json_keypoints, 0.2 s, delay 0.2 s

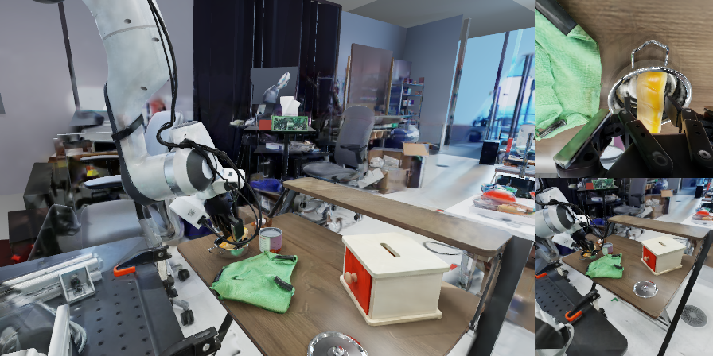R 547 245 33, 33 7 -94, -20 98 0, 44. Camera 284 -402 387, 48 84 -24, 87 -50 0
{"arm": {"points": [506.7, 236.3, 146.0, 553.1, 213.0, 33.2, 540.4, 276.1, 33.3]}}

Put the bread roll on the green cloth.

{"arm": {"points": [506.5, 237.6, 146.7, 548.6, 236.7, 33.9, 544.6, 256.3, 34.0]}}
